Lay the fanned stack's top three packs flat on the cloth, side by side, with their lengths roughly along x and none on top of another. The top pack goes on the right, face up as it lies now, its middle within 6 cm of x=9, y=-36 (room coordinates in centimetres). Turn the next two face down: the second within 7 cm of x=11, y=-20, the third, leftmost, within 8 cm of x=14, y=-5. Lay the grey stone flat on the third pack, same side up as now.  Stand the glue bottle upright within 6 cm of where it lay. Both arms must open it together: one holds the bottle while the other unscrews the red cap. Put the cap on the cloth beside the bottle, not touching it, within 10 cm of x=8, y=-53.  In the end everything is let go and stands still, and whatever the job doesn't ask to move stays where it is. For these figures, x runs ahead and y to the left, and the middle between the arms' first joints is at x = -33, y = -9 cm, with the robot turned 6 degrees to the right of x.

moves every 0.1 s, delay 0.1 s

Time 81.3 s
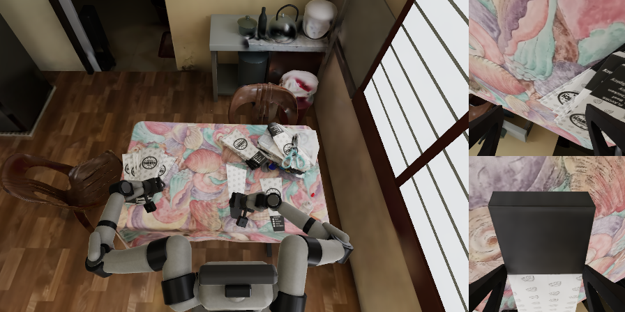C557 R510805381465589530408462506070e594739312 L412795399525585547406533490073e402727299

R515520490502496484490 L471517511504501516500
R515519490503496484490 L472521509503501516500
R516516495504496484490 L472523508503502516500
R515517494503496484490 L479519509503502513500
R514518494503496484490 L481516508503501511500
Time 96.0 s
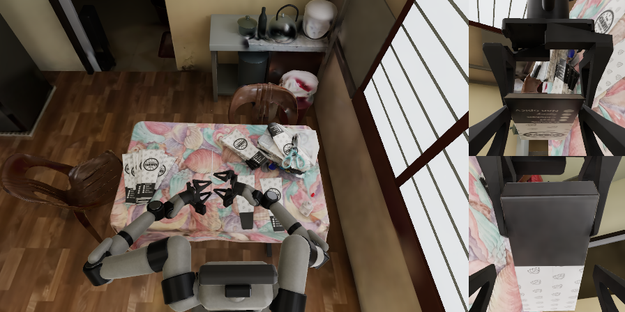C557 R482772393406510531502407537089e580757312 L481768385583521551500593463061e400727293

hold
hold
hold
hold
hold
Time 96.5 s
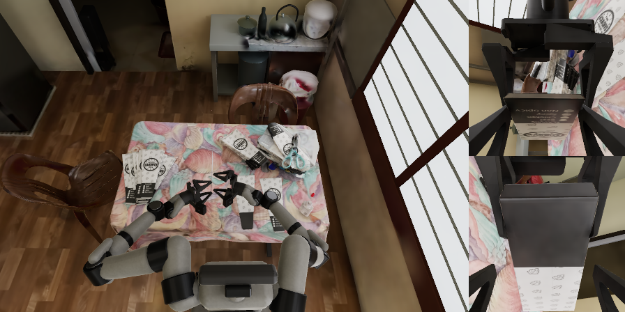C557 R482773393406510532502407537089e579758312 L481769385583521551500593463061e401728293

hold
R497499501500500500493
R495499501500500500493
R493497501
R494498502
R497499502
hold
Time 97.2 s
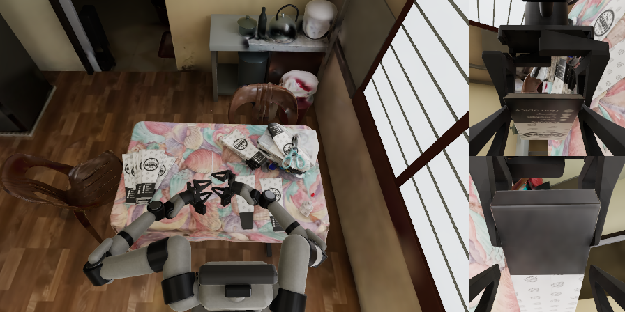C557 R480772394406510532502407537082e578758313 L481769385583521551500593463061e401728293

R500500500500500500470
R500500500500500500470
R500500500500500500483
R500500500500500500484
R500500500500500500484
R500500500500500500484
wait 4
L500500500500500500521
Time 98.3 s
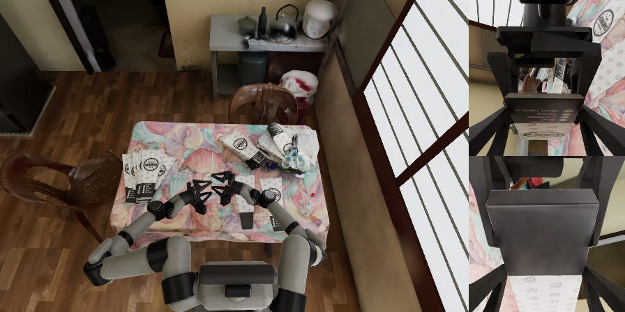C557 R480772394406511532502407537069e578758313 L481769385583521551500593463061e401728293

L500500500500500500521
L500500500500500500516
hold
hold
hold
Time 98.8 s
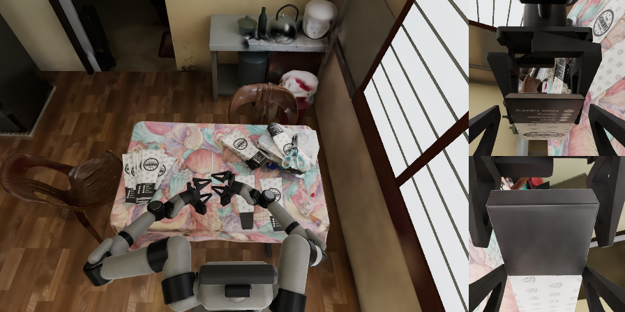C557 R479772394406511532502407537069e578758313 L481769385583521551500593463079e400726292

hold
L490498494
L480495488
R500507497501498493490 L468495488
R501514494503497485490 L464496492
R501515494504497483490 L462496498
R503512496504497484490 L460497502e496489494
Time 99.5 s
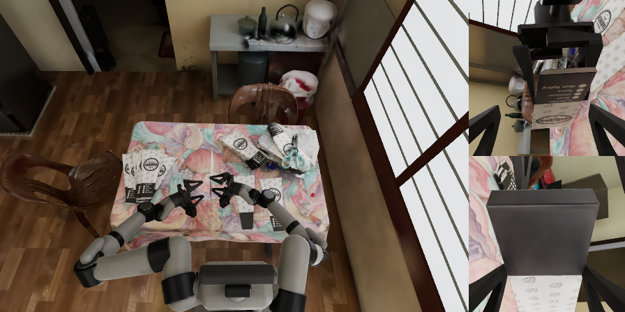C557 R479777393407524529487407534069e579756314 L468765381584520551500593463079e398718290

R502510496503498488490 L467496504e497495495
R502509496503498489490 L468502501
R502511495503497487490 L466504500
R501511495503497487490 L464499504
R502510496504497486490 L474496505
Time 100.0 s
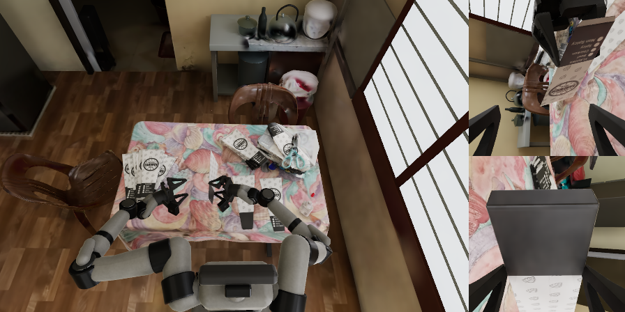C557 R479783390414543527465411528069e582752315 L451763383583521551500593462079e397715289

R502514495504497483490 L483497502
R502517494504496482490 L489497502
R502516494504496482490 L492498502e499505497
R502516494504497482490 L494498501e499506496
R501514494504496482490 L495503498
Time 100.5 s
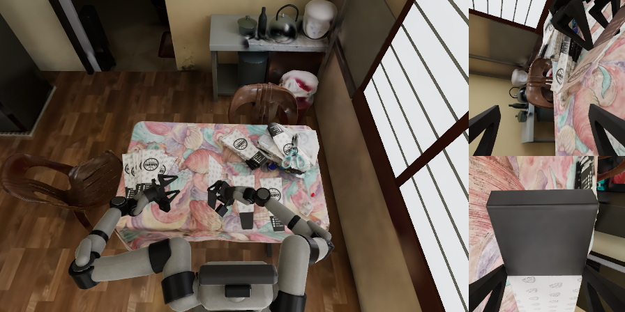C557 R480792387429566525437425520069e582748318 L445759386583519553500594466079e397715289

R501515495505496482490 L497509494
R501514496505496482490 L495504498
R499515495504496483490 L494502499
R499515495504496483490e490501506 L494501500
R500516496505497482490 L495501500
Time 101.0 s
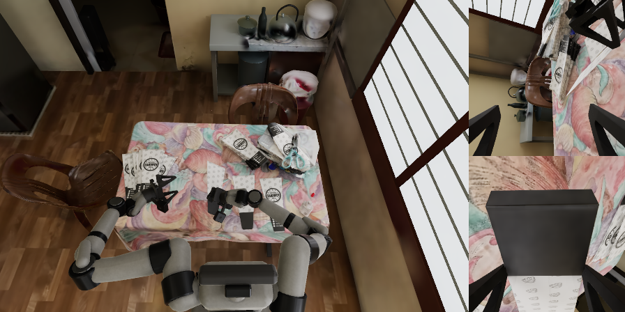C557 R482801384452584527415448510069e579746322 L444761384583520551500593463079e396716289

R500518493504496482490 L494501500
R499518492503496482490 L495500500
R500515496504496482490 L494500501e499508496
R499515496505496483490 L494500501e499510496
R499516495505496483490 L495503498
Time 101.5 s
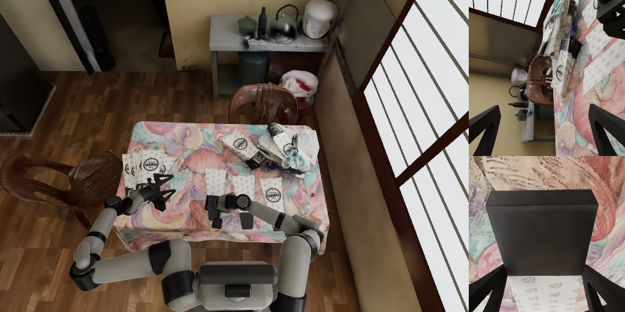C557 R483811380479593531402478500069e572747325 L441758386583520552499594465079e396717288

R499518495504497483490 L495508496
R499517496503497484490 L494504499
R498517498502498490490 L496502499
R497518499502498496490 L499501499
R499514499 L499502499e500506497
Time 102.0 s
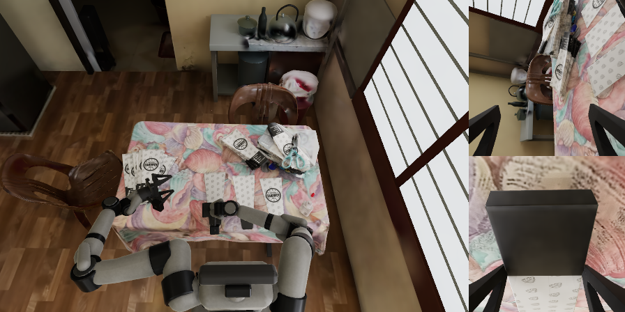C557 R484820379500593536400501496069e565748327 L440761385583521552500593463079e396719288

R497511495 L499502499e500507496
R496504497499500502516 L500503498
R496502498499500501516 L500504497
R496501498499500501513
R497501498
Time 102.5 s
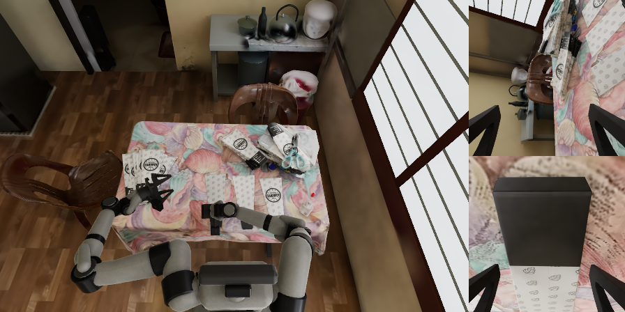C557 R483823379500593536400502496084e563749327 L439760385583521552500593463079e396720287

R497501498
R498501498
R499501498
R499493499
R499485500
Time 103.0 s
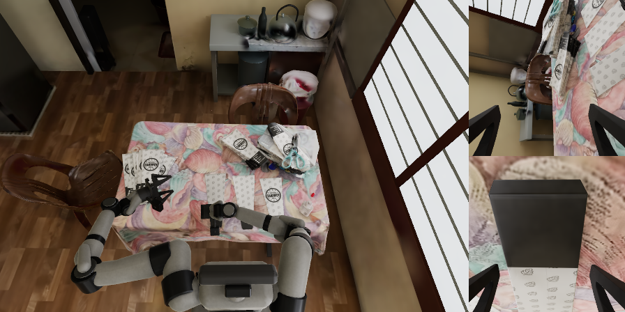C557 R483823378500594535400501496084e564748327 L439761385583521552500593463079e396721287

R501472500
R506464504
R509463506
R507475504
R509482504 Le500507497
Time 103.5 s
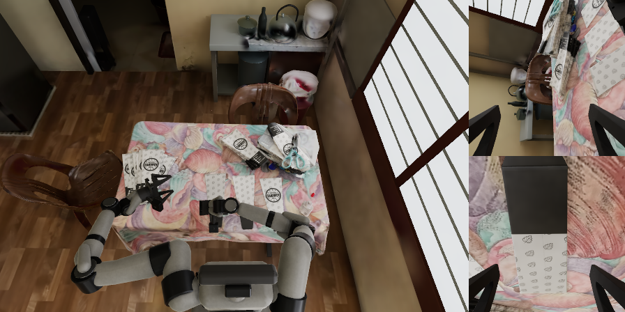C557 R482809378498594535400499496084e567744329 L439761385583521552500593463079e396721287

R510483505 Le500507496
R510482507 L501502499
R507484506 L501503499
R507488504
R507490504e505487504
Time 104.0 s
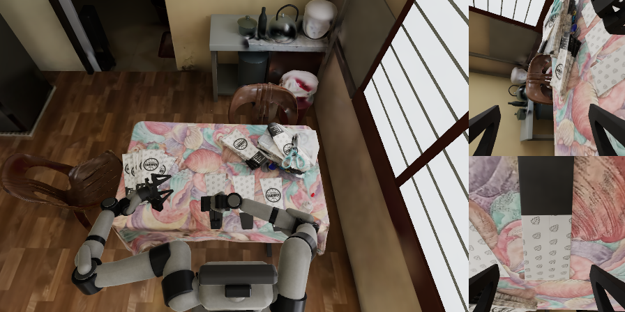C557 R485803379498594535400499496084e569741330 L439761385583520552500593463079e396722286

R506491504e505486505
R505491504
R504493502
R504493502
R503492503
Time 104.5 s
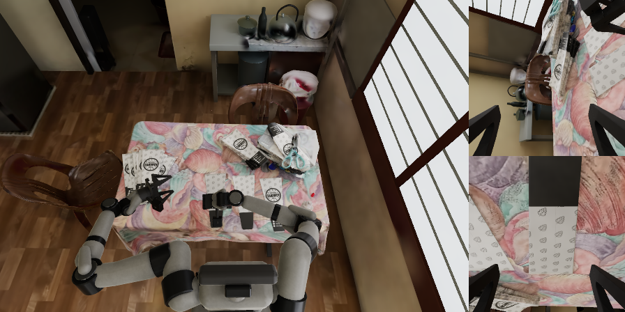C557 R486799381499594535400500496084e571737331 L439761385583521551500593463079e397723286

R503495502
R503496502e502491503
R502497502e502492502
R501497503
hold
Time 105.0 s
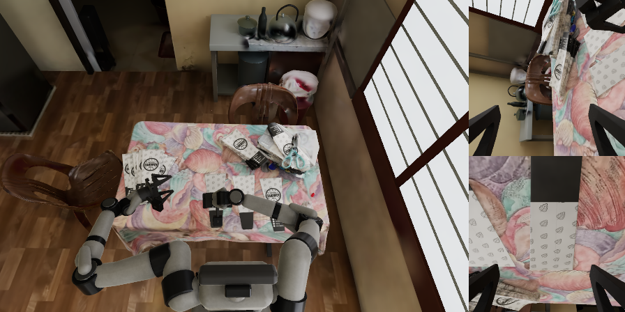C557 R487798381499594535400501495084e571735332 L439761385583521551500593463079e397723286

hold
R497498501500500503500e501499500
R489494503498503508500e499502500
R477489505496506515500e497505500
R465481510494510523500e494509500
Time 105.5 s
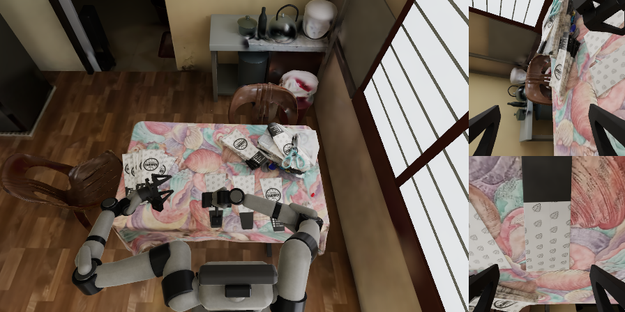C557 R483796383491594533400491500084e570736332 L439761385583521551500593463079e397723286

R455475512492513530500e491514499
R451465520491516536500e489517499
R454455529491520540500e488518498
R463446540491524544500e487520497
R476441551490527546500e486521496
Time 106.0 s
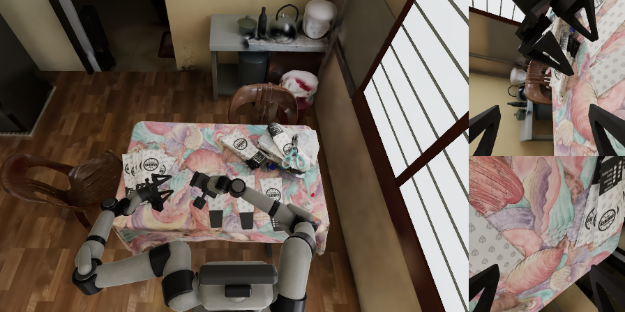C557 R462775396443576531431435533084e566743331 L439761385583521551500593463079e397723286

R496442561490532547500e484522495
R517447568489536546500e484523493
R539459570488539545500e483523492
R561476570487542542500e483523491
R579498562485543538500e483522489
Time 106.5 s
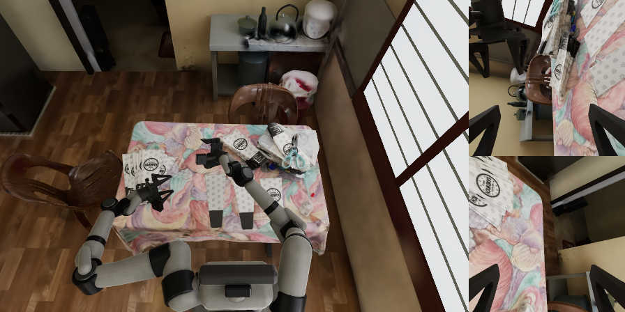C557 R475749432432530567528426561084e559753328 L439761385583521551500593463079e397723286

R589521549482543534500e483522488
R593542534479543530500e483520488
R590557517478541526500e484519488
R583567500477538522500e484517487
R573573485476534519500e485516487
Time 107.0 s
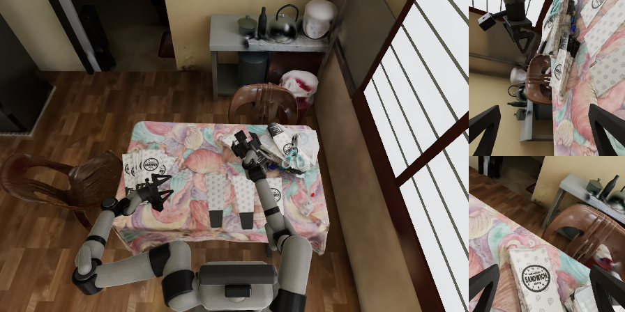C557 R522768448481536592592474529084e552762323 L439761385583521551500593463079e397723286

R559573475476529516500e486514488
R546568469478524513500e488511489
R534558467480520510500e489509491
R523547469484515508500e491507492
R514534476488510506500e493506494
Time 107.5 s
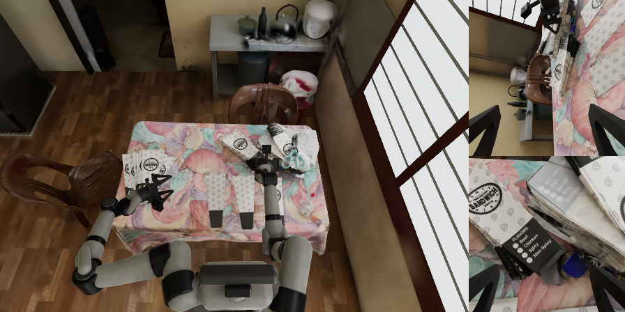C557 R547798435507566575600498492084e547767318 L439761385583521551500593463079e397723286

R507520485493506504500e495503496
R502508494497502502500e497501499
R498502498
R499501499
R499502499
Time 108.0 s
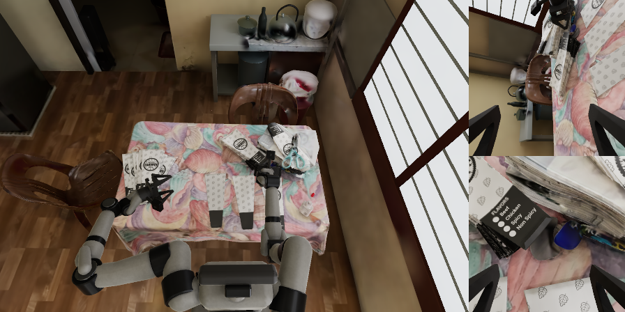C557 R549803431509570570599500488084e545768317 L439761385583521551500593463079e397723286

R498503499
R498502499
hold
hold
hold
hold
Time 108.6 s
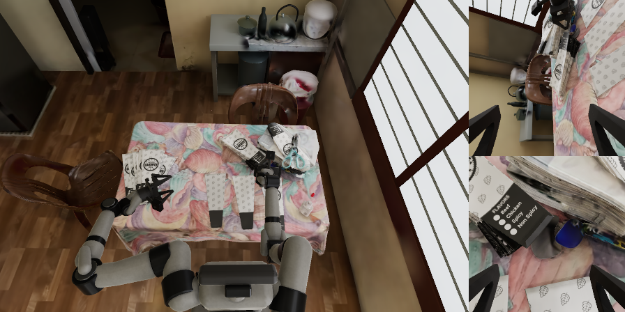C557 R548803431508571570599501488084e546768317 L439761385583521551500593463079e397723286

hold
R501512506500494500472
R502523513500488500472
R506517510500491498484
R508509511501493497500
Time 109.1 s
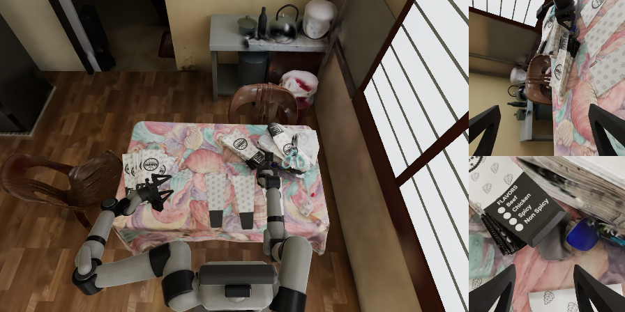C557 R549812432501573568600501498054e549767318 L439761385583521551500593463079e397723286

R503507516503492499500e504491510
R501507515502492499500e503491510
R502507511501496500500
R500505511501497500500
R500501513502497499500
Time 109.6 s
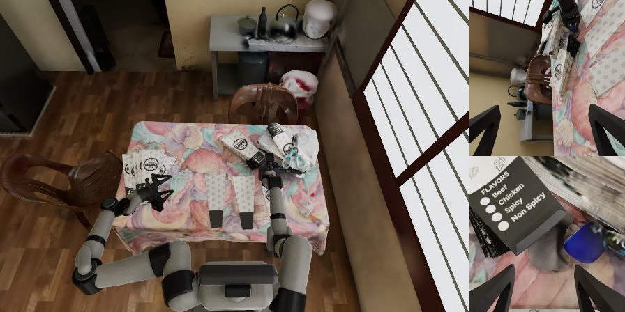C557 R549818437493572569600502508055e551764322 L439761385583521551500593463079e397723286

R501499510
R500498509
R499498509
R500498509
R500498510
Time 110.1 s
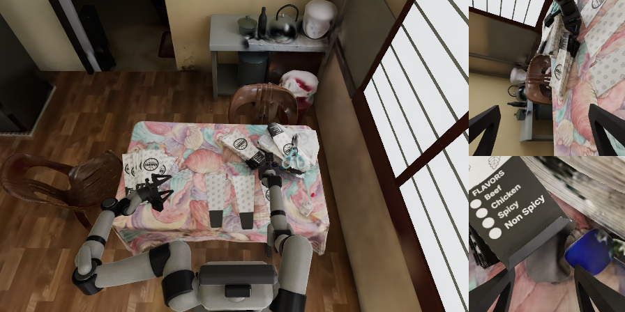C557 R549820439493572569600501509055e551760325 L439761385583521551500593463079e397723286

R500498510
R499497507
R499495505
R500495504
R500495504
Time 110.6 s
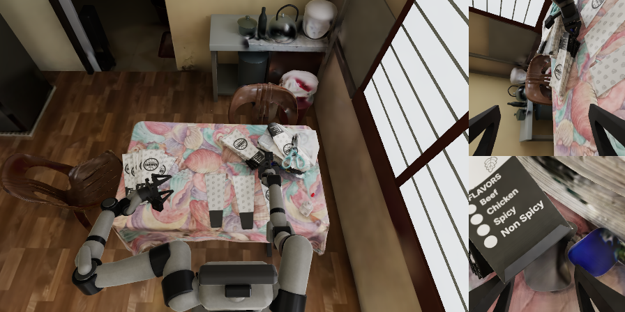C557 R549821441493572569600501509055e550758327 L439761385583521551500593463079e397723286

R500495504
R500496503
R500497502
R500498501
hold
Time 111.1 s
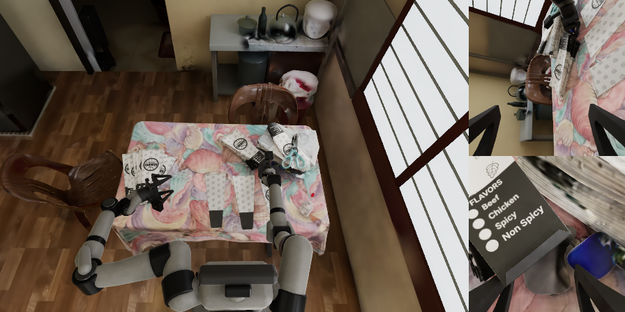C557 R549820441493571570600501509055e550758327 L439761385583521551500593463079e397723286

R500501501
R500503501
R500503500
R500504499
R500505499
R500506499
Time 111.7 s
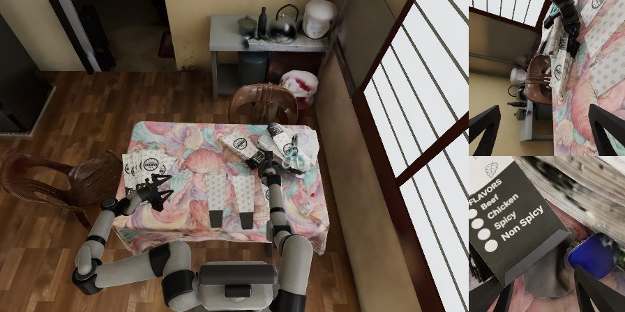C557 R549821442493571570600500509055e550758328 L439761385583521551500593463079e397723286

R500505499
R500506499
R500500500
R500500500500500500500
hold
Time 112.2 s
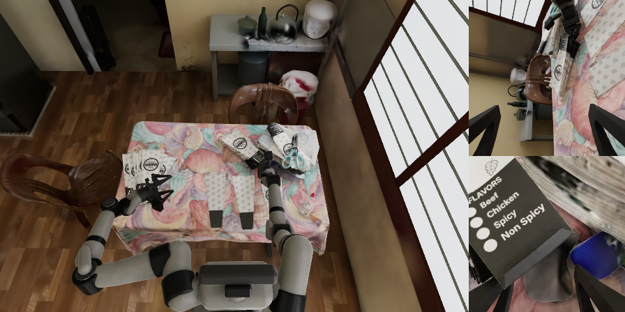C557 R548821443493570571600500509055e550757329 L439761385583521551500593463079e397723286

R500502498
R501502498500500500467
R501502499500500500467
R500503498499500500480
R500502499
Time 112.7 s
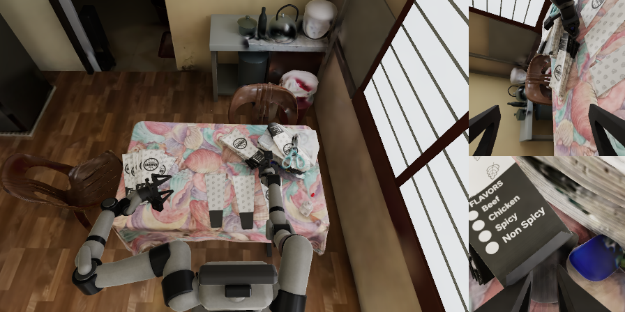C557 R548821443493570571600500509019e550757329 L439761385583521551500593463079e397723286

hold
hold
hold
hold
R499499496
R498497493
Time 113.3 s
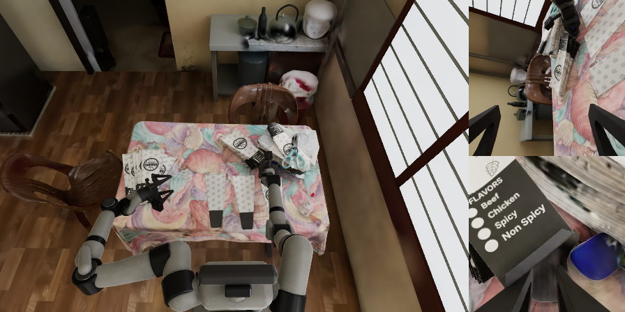C557 R548821443493570571600500509021e550758327 L439761385583521551500593463079e397723286

R495497486
R495500480
R496501474
R497501474
R498501480
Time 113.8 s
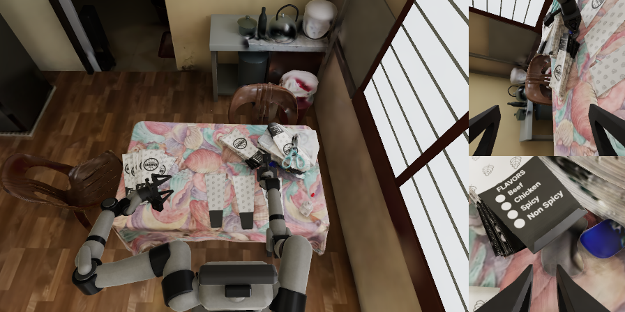C557 R545818435492570571599501510021e551766319 L439761385583521551500593463079e397723286

R491494479
R485485476
R488489484
R497500492
R504504497
